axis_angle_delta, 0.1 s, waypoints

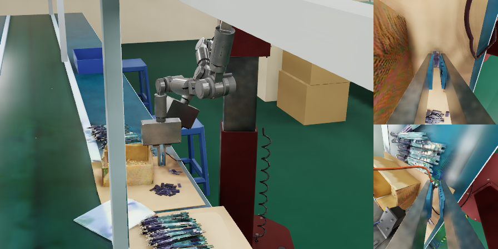R 264 -15 62, 43 22 -87, -70 -53 -48, 8. L 273 93 19, 0 -1 -100, -97 -22 0, 9. Base. Camera 132 1939 845, 2 -94 -34, -100 -3 0

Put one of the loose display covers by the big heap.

right position: 0.0 0.1 0.0; rotation: 0.63 -0.35 0.69 0.1; gripper: 0.2
left position: 0.2 0.0 1.5; rotation: -0.12 -0.99 0.05 0.1; gripper: 0.4
base: -0.1 0.0 0.0
